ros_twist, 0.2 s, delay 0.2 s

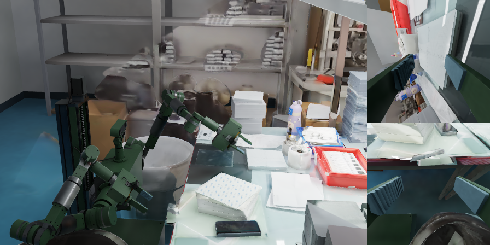R 303 -430 38, 80 0 -60, -1 -100 -1, 86. L 696 61 83, 84 2 -55, -55 0 -84, 52. Base. Camera 614 -1777 873, -11 93 -34, 99 12 0

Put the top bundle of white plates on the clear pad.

right_twist: {linear: {x: 0.000, y: 0.000, z: 0.000}, angular: {x: 0.00, y: 0.00, z: 0.00}}
right_gripper: {position: 0.086}
left_twist: {linear: {x: 0.063, y: 0.315, z: 0.265}, angular: {x: 0.13, y: -0.47, z: 0.21}}
left_gripper: {position: 0.052}
cmd_vel: {linear: {x: 0.000, y: 0.000}, angular: {z: -0.01}}
